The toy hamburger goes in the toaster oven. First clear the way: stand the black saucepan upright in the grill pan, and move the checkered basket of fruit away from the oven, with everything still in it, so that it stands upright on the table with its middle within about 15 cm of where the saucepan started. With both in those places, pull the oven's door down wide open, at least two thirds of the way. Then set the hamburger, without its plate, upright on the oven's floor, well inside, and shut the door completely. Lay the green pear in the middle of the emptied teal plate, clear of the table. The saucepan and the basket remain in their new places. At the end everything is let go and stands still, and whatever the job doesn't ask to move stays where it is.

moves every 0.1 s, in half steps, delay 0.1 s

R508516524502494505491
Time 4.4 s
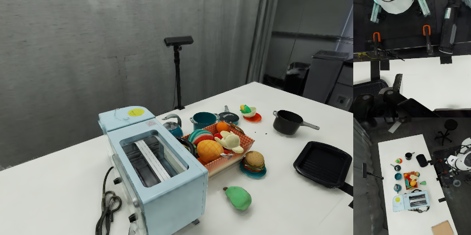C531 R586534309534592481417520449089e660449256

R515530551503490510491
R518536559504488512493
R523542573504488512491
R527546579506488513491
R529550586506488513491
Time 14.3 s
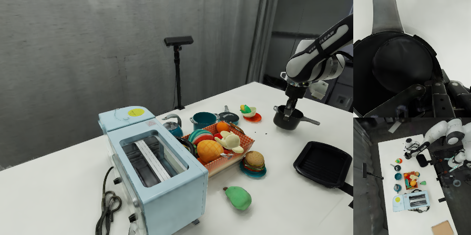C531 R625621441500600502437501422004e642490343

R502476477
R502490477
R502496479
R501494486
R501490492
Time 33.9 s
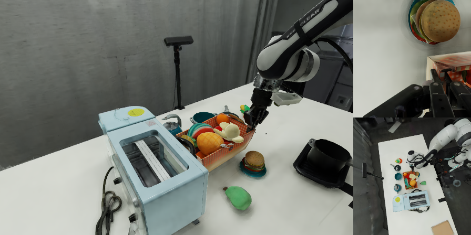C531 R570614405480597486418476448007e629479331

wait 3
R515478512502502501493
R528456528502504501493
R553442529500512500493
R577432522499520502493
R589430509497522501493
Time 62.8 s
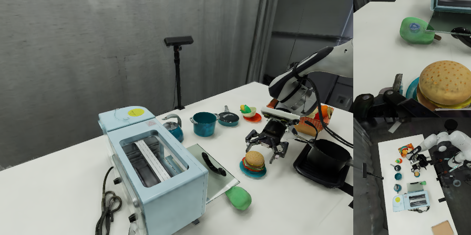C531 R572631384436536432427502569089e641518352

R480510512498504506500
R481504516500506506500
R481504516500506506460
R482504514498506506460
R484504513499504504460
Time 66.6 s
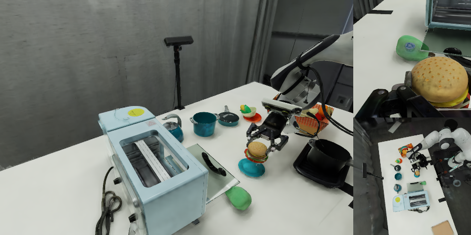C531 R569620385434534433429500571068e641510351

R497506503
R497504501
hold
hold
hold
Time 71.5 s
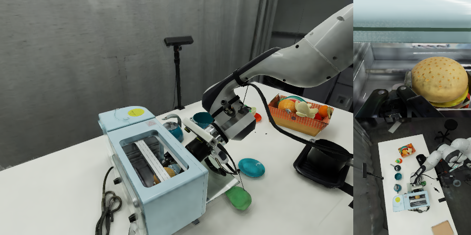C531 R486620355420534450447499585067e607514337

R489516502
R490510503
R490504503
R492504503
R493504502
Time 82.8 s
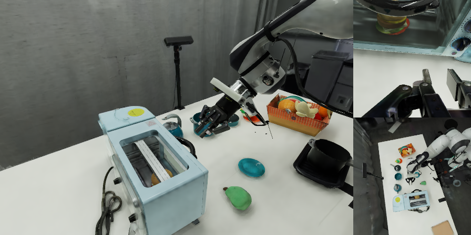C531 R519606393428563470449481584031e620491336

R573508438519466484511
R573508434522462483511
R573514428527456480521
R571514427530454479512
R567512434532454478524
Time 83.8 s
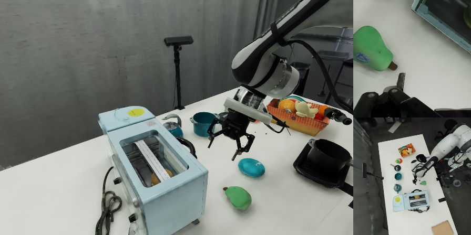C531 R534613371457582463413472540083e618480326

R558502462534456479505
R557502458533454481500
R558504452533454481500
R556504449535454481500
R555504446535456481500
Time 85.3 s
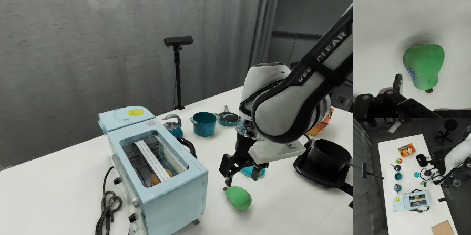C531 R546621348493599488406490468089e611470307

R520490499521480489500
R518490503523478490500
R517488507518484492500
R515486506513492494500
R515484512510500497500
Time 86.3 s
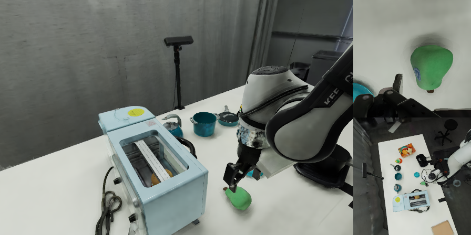C531 R548621347500600499412499453089e609468302

R503494499
hold
hold
R499504502
R499504502
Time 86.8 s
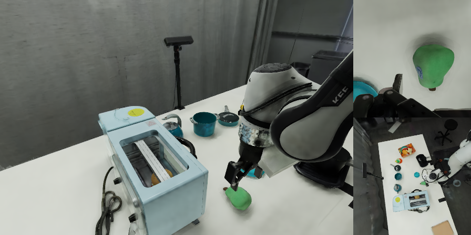C531 R549620347500600500411500454089e609467301

R499504502
R499504502
R499504502
R499504502
R499504502
R499504502
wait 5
R497500503
R497500503
hold
hold
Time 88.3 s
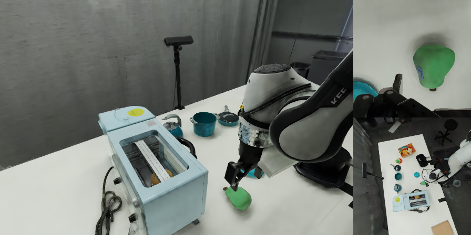C531 R549620347501600500411501454089e609468301

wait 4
R496524499500508500500
R492550499500516500500
R492566499499518502500
R487576501501518503500
R485576501500514504500
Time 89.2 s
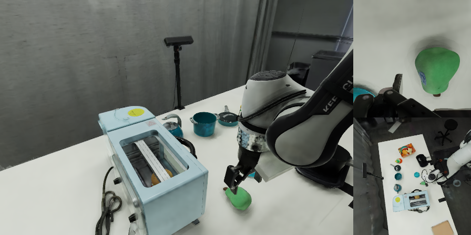C531 R549625347502600499410502457089e606471303

R483574500502510505500
R483566500502508505500
R483560500502508507500
R485540501502508507500
R485522501502508507500
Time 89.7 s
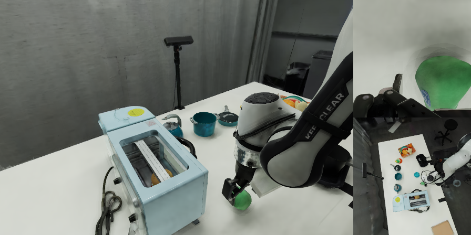C531 R549637347503600499409503459089e600478307

R485508501502508507500
R485500501502508507500
R486498499500508506460
R488498498500508504460
R493500497500506504460
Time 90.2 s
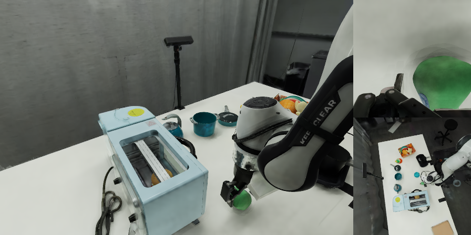C531 R548639347502600499408502460081e599481308

R496500499501504503460
R499502497501502503460
R501502498502500501460
R501502496500500500460
R503502497500500500460
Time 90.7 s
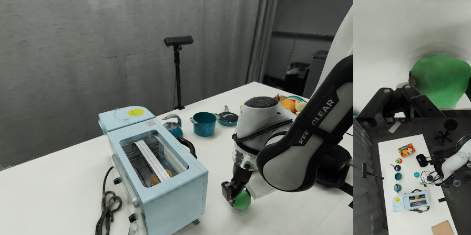C531 R547639348500600500407500462059e599481308

R503500497
R503500497
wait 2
R503478497
R503458497
R503434497
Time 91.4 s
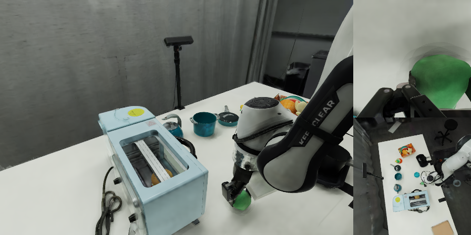C531 R547639348500600500407500462059e599480308

R503412497
R507422494
R511438494
R514460492
R516476493
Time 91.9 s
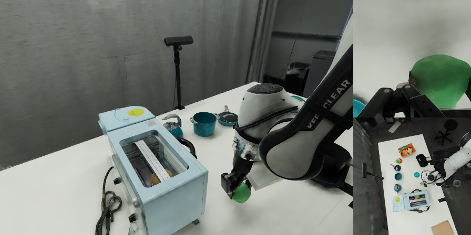C531 R546631348498600500407498463059e603475305

R515484495
R512484496
R509484499
R506484500
R504490501
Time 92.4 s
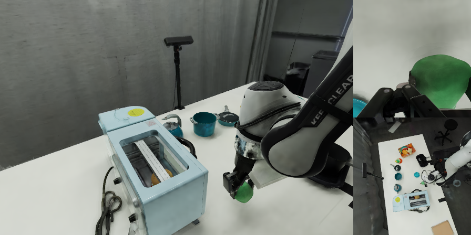C531 R547629347500600499407499463059e604474305

R504496501
hold
R501504503
R499504502
R499504504
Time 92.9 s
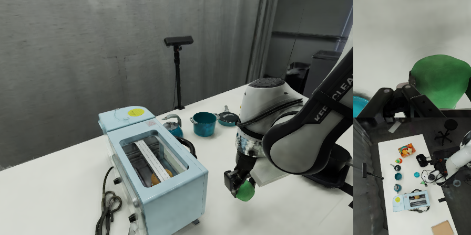C531 R548628347500600499407500463059e605473304

R497504501
R497504501
R497504501
R497504501
R497504501
R497504501
R497504501
R497504501
R497504501
R497502503
R497502503
R497502503
R497500503
R513502528500504500490
R528504554500510500490
R532506560500510500490
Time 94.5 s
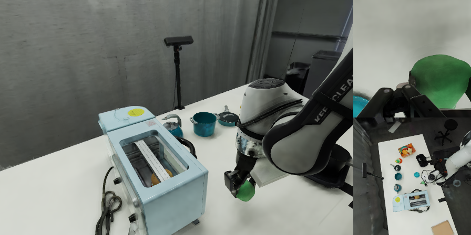C531 R548628348501600500407501463059e605473304

R541508570500514500490
R546510574499516502490
R549510579499516502490
R538508562499512502490
R537508564499510502490
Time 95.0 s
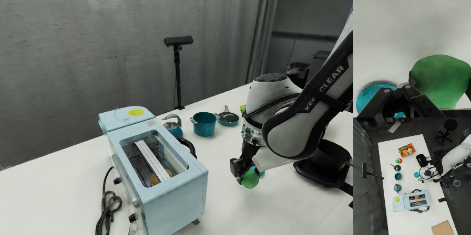C531 R557629361501600501404501473059e607474310

R537508564497506503490
R543510572497506503490
R534508561
R538510562497504503490
R538512562
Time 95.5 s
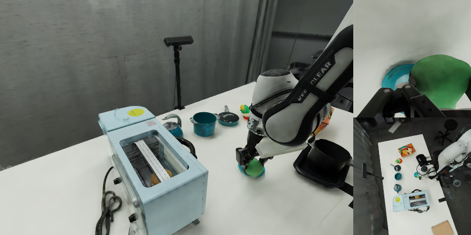C531 R565631374501600502402502479059e610476316

R532510555495502502490
R526518544
R516526530
R506536513495500502490
R499542502495498502490
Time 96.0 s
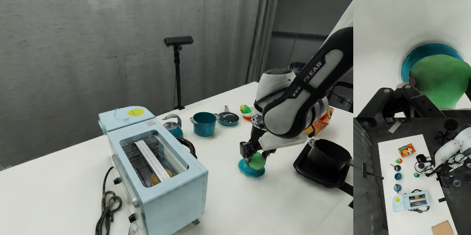C531 R571633383501600502402502481059e611479321

R494532498495498502490
R492520499
R491508501
R491500501498498506490
R491498501498498506523
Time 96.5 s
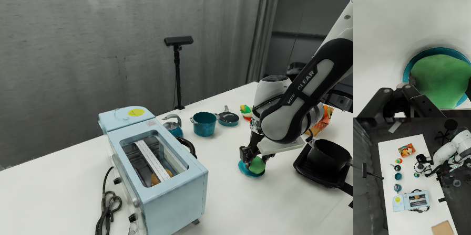C531 R572638383503600501402503481059e610483323

R494498500498498506523
R497500501499500504523
R500500500499500502516
R500500500500500500507
hold
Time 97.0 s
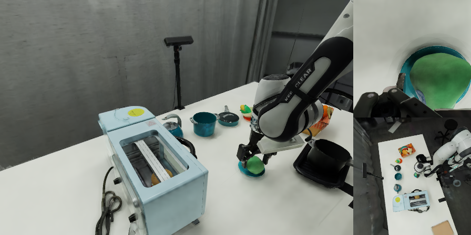C531 R571638383500600500402500481082e610483323

hold
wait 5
R500474500
R502450501
R503422499
R506398496
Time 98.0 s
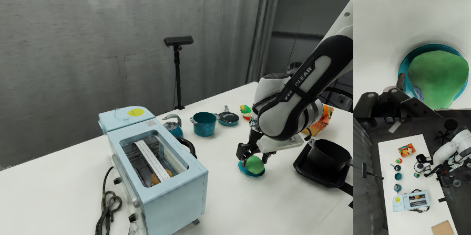C531 R570636384499600501402500480082e611482322

R511376487
R518362481
R522354476
R525352475498500495500
R529392475498500495500
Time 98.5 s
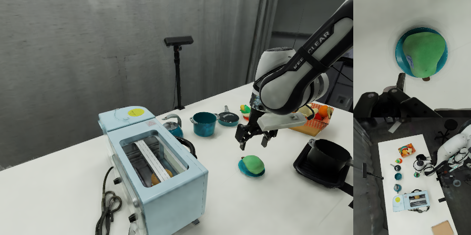C531 R567616386498600501402498480082e616472316

R530432473498502493500
R531470476497502492500
R528492477497502492500
R526498482497502492500
R523496485498502493500
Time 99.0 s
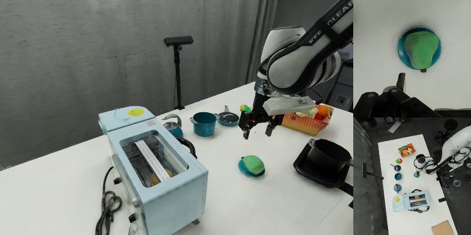C531 R568606385497600500402497480082e621465310

R520492488500502494500
R512490492
R505490493
R501492496
hold
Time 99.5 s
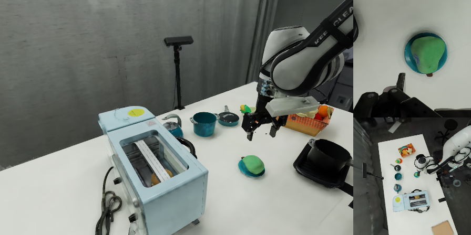C531 R571606383500600500402500481082e622464309

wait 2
R499504502
R499504502
R499504504
R499504504
R499504504
R499504504
R499504504
R499504504
R499504504
R499504504
R497502503
R497502503
R497500503
R497500503
R496500505
R496500505
R497500503
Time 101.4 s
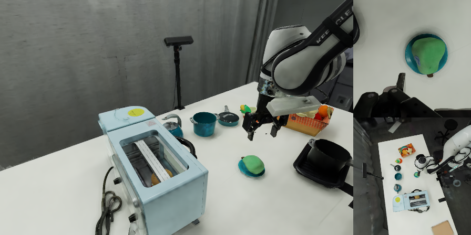C531 R571605383501600500402500481082e622464309

hold
hold
hold
hold
hold
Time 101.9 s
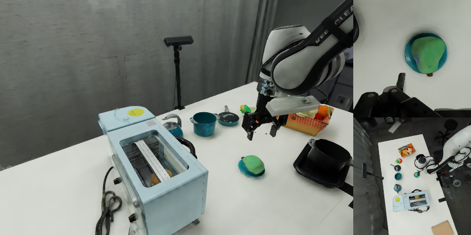C531 R571605383500600500402500481082e622464309

hold
hold
hold
hold
hold
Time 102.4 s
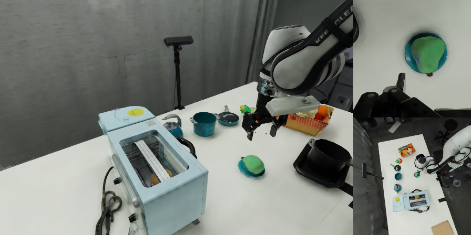C531 R571605383500600500402500481082e622464309

done
